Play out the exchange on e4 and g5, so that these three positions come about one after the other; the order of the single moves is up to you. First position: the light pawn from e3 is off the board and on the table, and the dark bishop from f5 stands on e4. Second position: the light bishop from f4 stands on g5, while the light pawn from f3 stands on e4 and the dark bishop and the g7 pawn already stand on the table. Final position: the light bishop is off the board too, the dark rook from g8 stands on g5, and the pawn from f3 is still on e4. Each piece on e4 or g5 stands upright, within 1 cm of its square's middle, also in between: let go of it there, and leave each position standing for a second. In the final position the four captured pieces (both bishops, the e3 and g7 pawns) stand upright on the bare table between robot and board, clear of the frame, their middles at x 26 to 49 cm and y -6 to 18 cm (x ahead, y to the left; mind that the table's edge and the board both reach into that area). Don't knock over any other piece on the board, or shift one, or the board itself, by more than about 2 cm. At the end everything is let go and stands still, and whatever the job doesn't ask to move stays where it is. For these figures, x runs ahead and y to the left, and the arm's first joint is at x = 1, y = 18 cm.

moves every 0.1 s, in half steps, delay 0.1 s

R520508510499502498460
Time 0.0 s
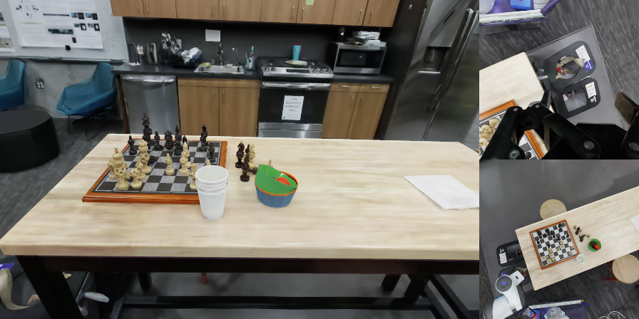C530 R351542378476597494410480539089e386484263

R543516519501506497460
R568524530501508496460
R587530541502510493463
R595532544501510491473
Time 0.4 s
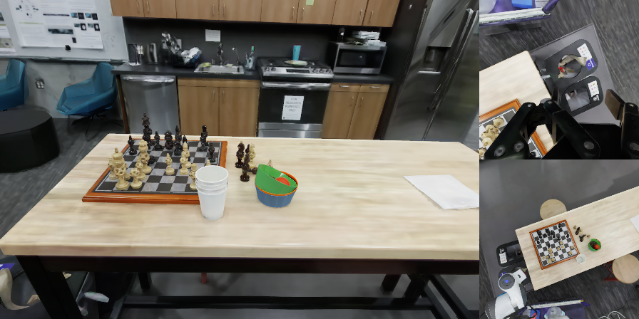C530 R356544380476597494411481542063e386484264

R595534546501510491482
R595534546501510491491
R594532547504508492500
R594532547504508492500
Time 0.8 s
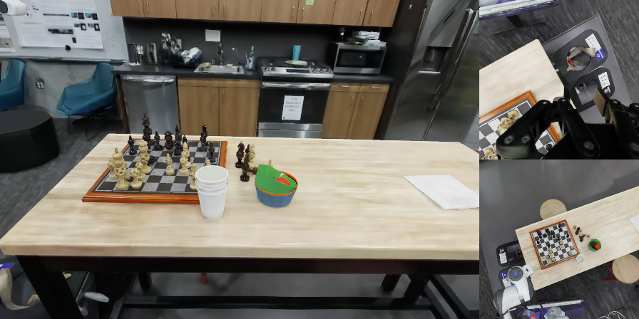C530 R369549386479598495414484548040e386482269

R595532544503508490500
R595532544503508490500
R595534544501508491500
R595534544501508491500
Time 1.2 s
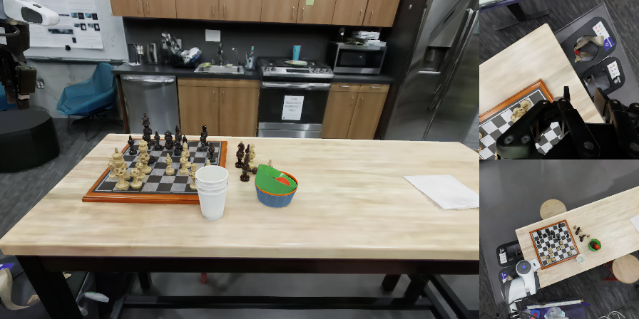C530 R381553392482598497416486553040e387481274

R595532546501508491500
R595530546501508491500
R596528548501508491500
R594526549501508491500
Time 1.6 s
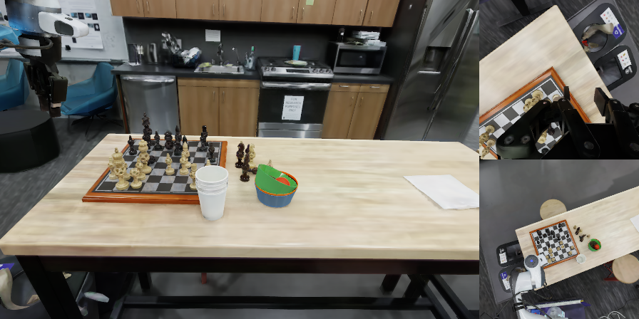C530 R394559397485599498419489558040e388480280

R595528551501508491500
R597528550501508491500
R597528550501508491500
R597530550501508491500
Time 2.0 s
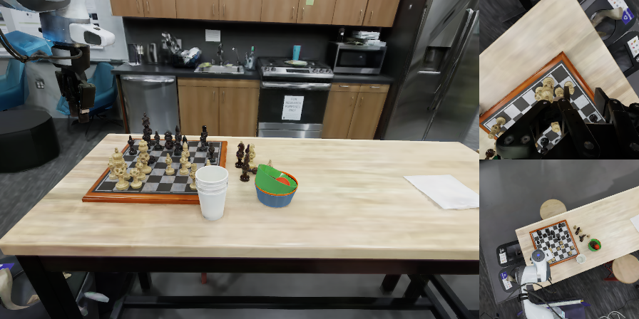C530 R405564402487599498422491562040e389480286

R598530552501508491500
R597530550501506491500
R597530550501508491500
R597532550501508491500
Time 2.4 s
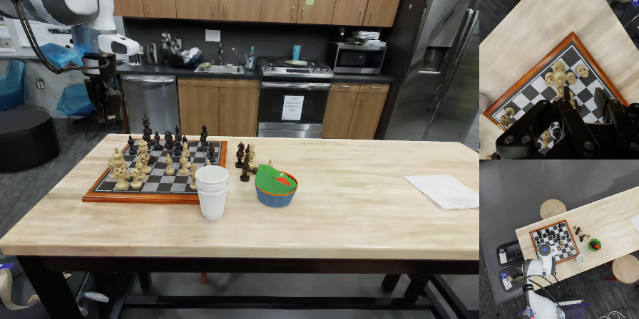C530 R419570408491600499426494567040e393480295

R597532550501508491500
R597534550500508489500
R597534550498508490500
R592532548499508492500
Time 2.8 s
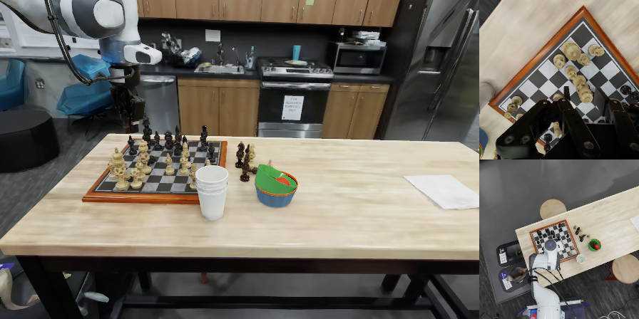C530 R431576413494600500430496571040e396481303

R572524540500506494500
R564520536500506494500
R557514533502506493500
R551512528502504493500
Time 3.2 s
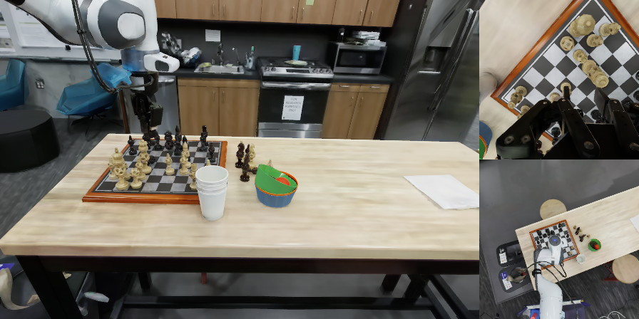C530 R441581418496600500432497573040e400482310

R547510525502504493500
R542508521500504494500
R539506520500504494500
R537504519500504494500
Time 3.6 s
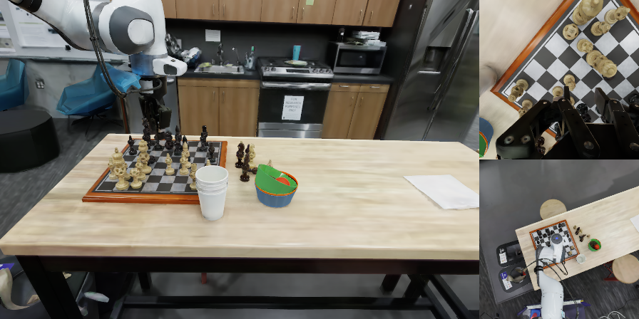C530 R445583420497600500433498574040e402484314

R534504517500504494500
R533504516500506494500
R533502516501506496500
R528500513501504496500
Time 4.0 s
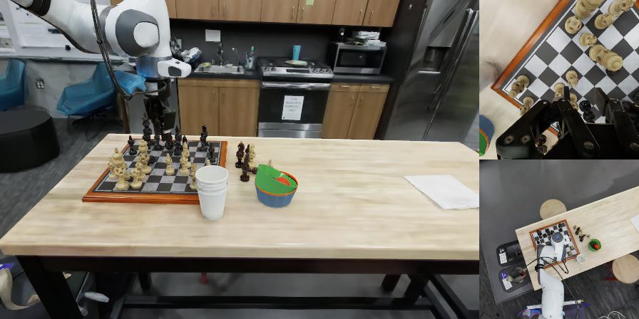C530 R448584422498600499434499575040e403484316

R523498511501504496500
R519496510
R516494509
R516494509
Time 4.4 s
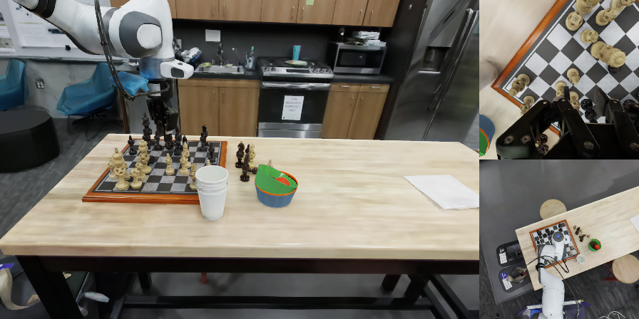C530 R449585422498600499434499575040e404485317

R515494507
R515496505
R510498505
R505500502
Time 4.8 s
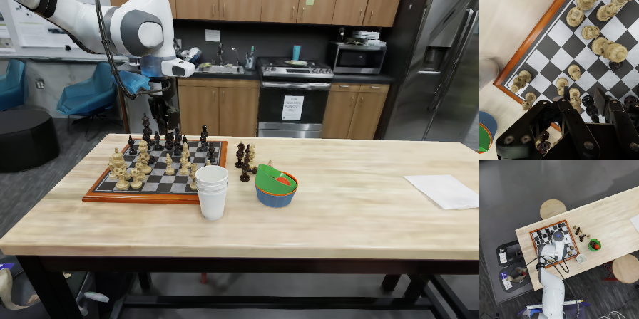C530 R451584423499600500435500576040e404485317

hold
hold
hold
hold
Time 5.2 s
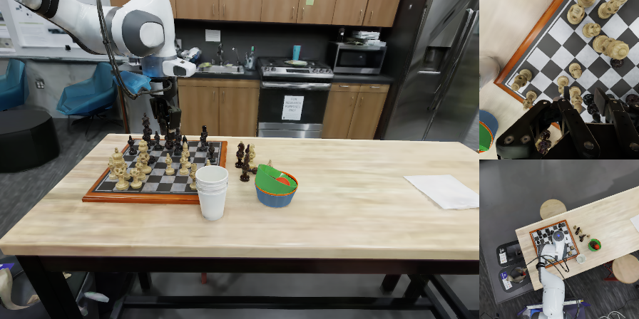C530 R451584423500600500435500576040e404485318

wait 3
R495522498
R492544496
R492568495
R493580492
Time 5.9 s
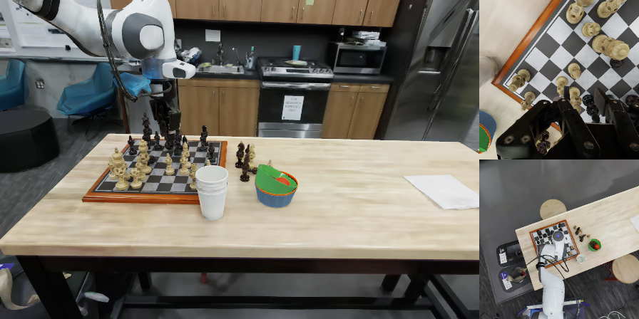C530 R451587424500600500435500576040e404486319

R493578492
R495554493
R495542493
R495534493
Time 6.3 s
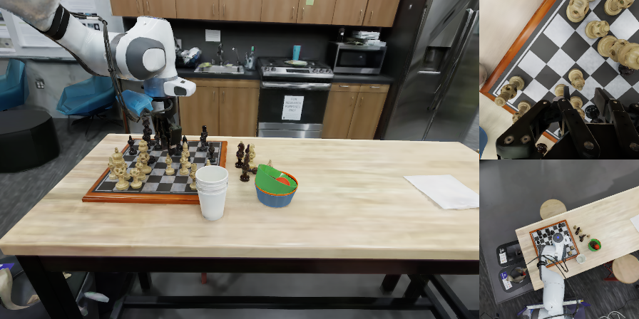C530 R451597424500600499435500576040e406487322

R495530493
R495530493
R495528493
R495526493
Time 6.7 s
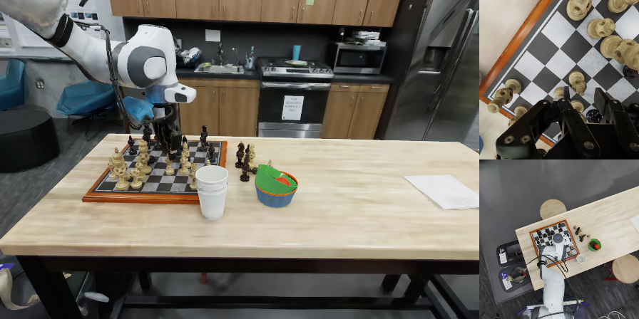C530 R451601424500600500435500576040e406488323

R495524493
R495524491
R495520491
R495514491
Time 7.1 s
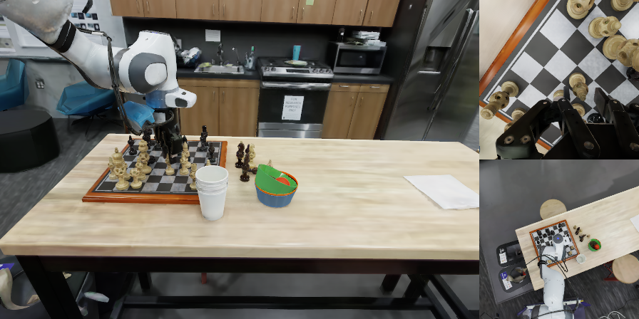C530 R451605424500600500435500576040e407489324

R495508493
R495506493
R495504493
R495504493
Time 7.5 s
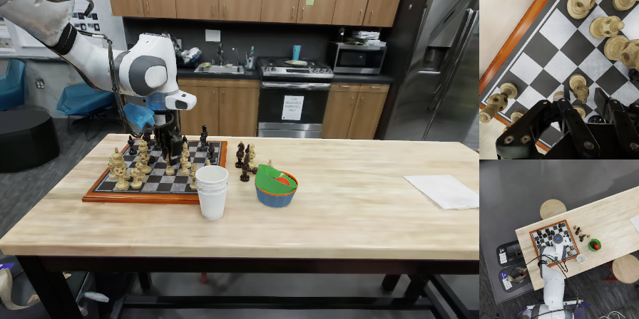C530 R450606424500600499435500576040e407489325

R495502493
R498498494
R499496496
R499494498
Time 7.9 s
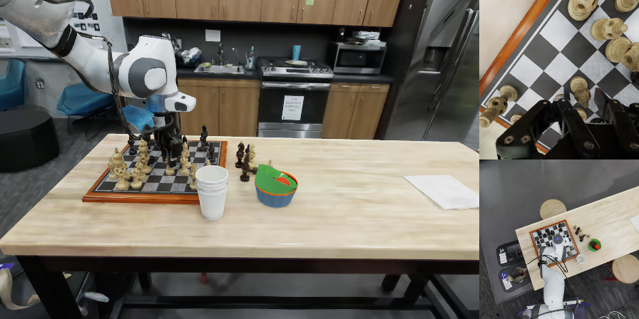C530 R450607423500600499435500576040e407489325

R499494498
R499494498
R499496496
R499498496
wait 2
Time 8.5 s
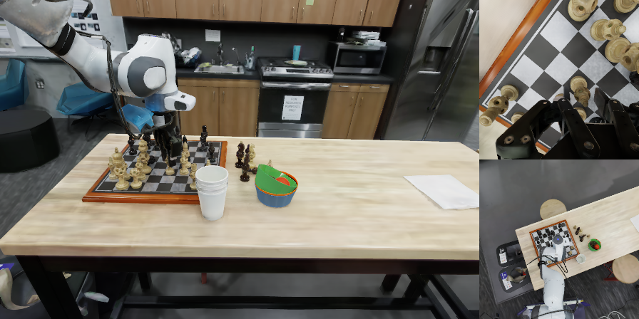C530 R450606423500600500435500576040e407488324

hold
hold
hold
R501500502500500500460
R499500503500500500460
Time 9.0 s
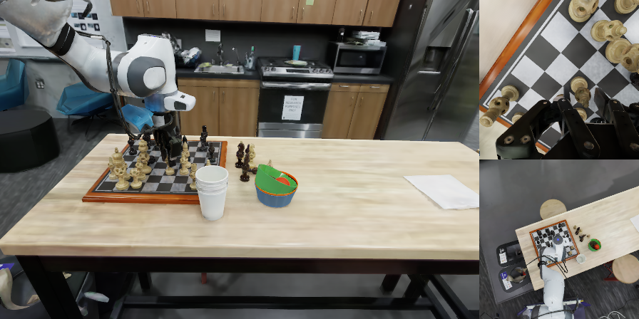C530 R450606423500600500435500576039e407488324

R499500503500500500463
R499500503500500500472
R501500502500500500480
R501498502500500500480
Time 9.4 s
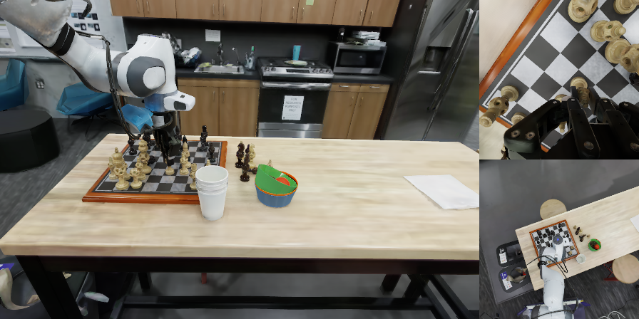C530 R450606423500600500435500576021e407488324

R501466502500500500480
R501434502
R500436500
R499450498
R499474496
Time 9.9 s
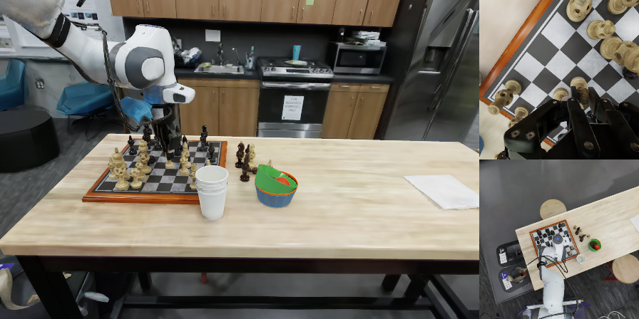C530 R450600423500600501435500576021e406487322

R499492496
hold
hold
hold
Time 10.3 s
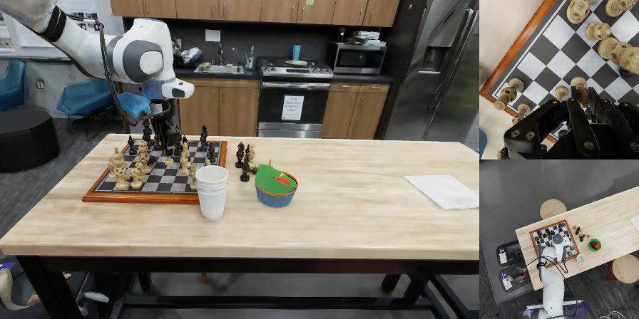C530 R450598423500600501435500576021e405486320

hold
R503500503
R504500505
R497478497500490500490
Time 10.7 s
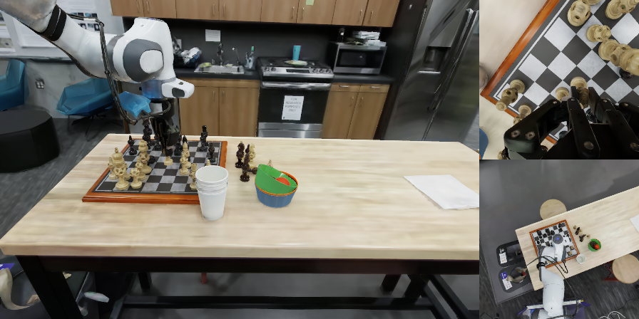C530 R450597422500600500435500576021e405486320

R492454490500480500490
R474438463500468500490
R458428437502458499490
R444438416502456499490
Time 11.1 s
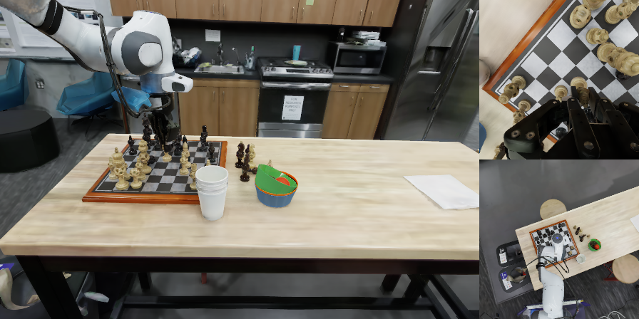C530 R449593422500600499430501571021e404485318

R436456400502456499490
R434472394502458499490
R433488392502458499490
R433496392504460499490
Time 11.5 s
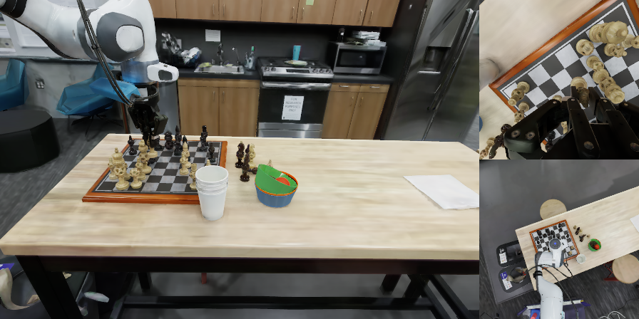C530 R441586411499600498418500557021e399482307

R435500396504460499490
R435510398506462498490
R439518401506464498490
R442526404508464497490
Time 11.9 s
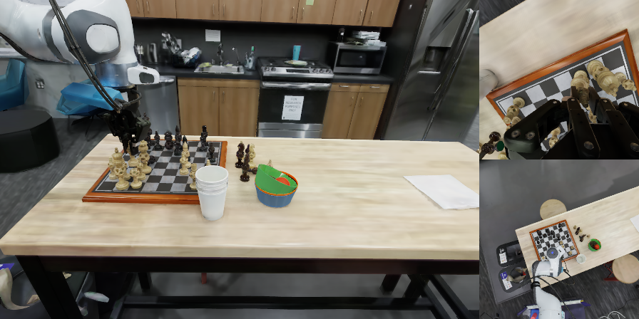C530 R432586399499600497409500542021e394480294

R448544415508464497490
R453558423508464497490
R458568430508466497490
R470574447508468497490
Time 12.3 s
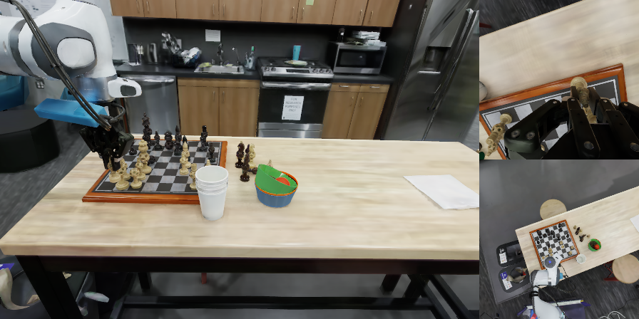C530 R424591387499600496404500528021e391480285

R480570463509470497490
R489564476509474497490
R496554482508478497490
R498546488506480498490
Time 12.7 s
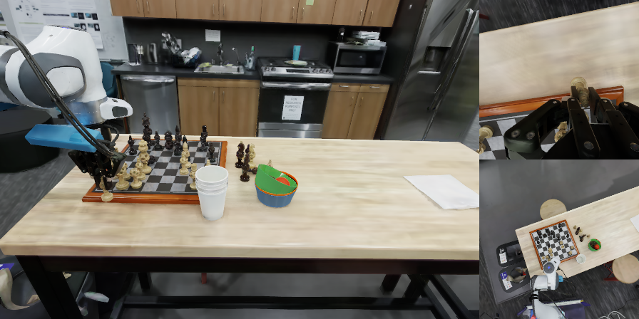C530 R420601382499600497402499517021e390480283

R501540491506482498490
R502530495506486498490
R505528496506488498490
R506526498506490498490
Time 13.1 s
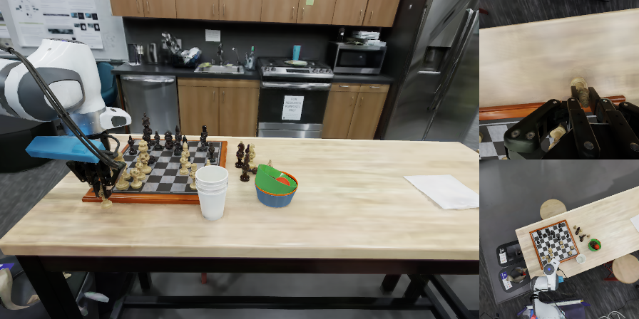C530 R420606381499600497401499512021e391480284

R506528500506492498490
R504530501506492498490
R504528499506492498490
R504522499506492498490
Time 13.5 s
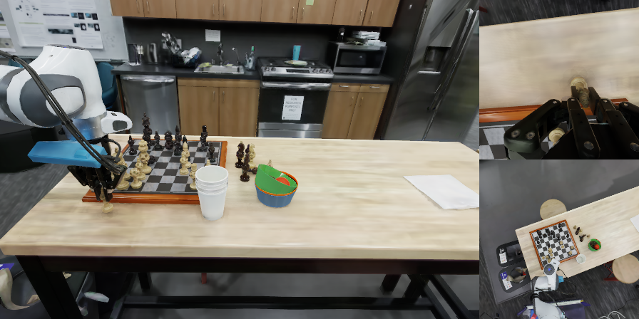C530 R420608381499600498401499511021e391480285

R506516498506492498490
R506510498506494498490
R506508498506494498490
R504508499506494498490
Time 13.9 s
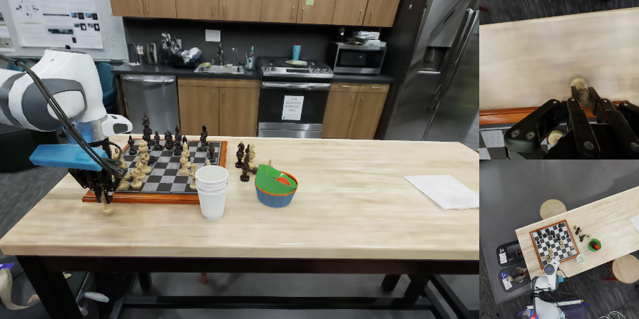C530 R420610381499600498401499511021e392479287

R504508499506494498490
R503508497504494499490
R503504497
hold
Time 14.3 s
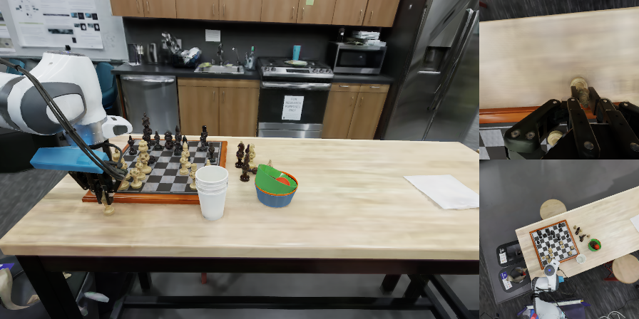C530 R420611381499600500400499509021e392479287

hold
hold
hold
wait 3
R501500497500500500520
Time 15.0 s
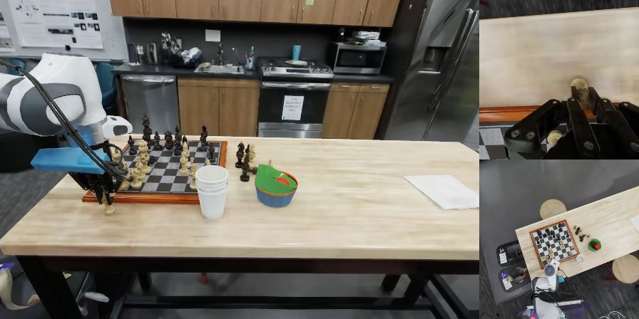C530 R420611381500600500400500508021e392480286

R501500497500500500520
R499500498500500500520
R500498500500500500513
R501494504
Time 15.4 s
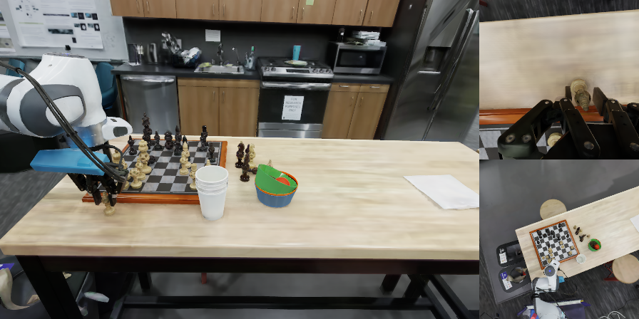C530 R420611380500600500400500508038e392480286

R501494504
R502452506500494500500
R503412509500488500500
R512380521498480501500
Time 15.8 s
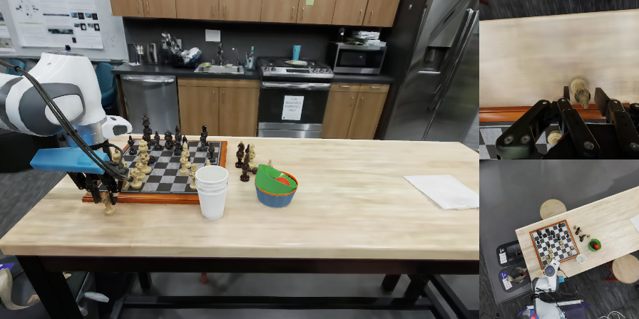C530 R421609381500600500400500506041e391480285

R518360532498476501500
R532370552498472501500
R540386570496470501500
R545420582494472502500
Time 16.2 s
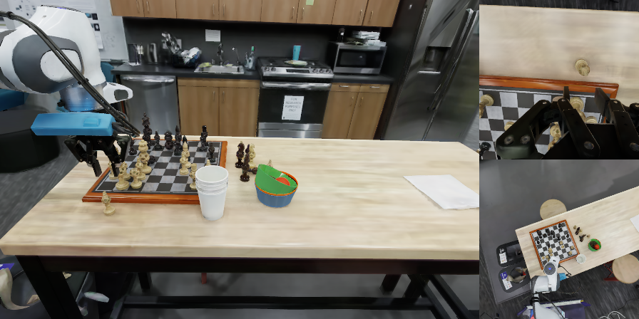C530 R424590386501600503400501494041e390480278

R545448590492474503500
R543472591491478503500
R545490594490478502500
R546498598490478502500
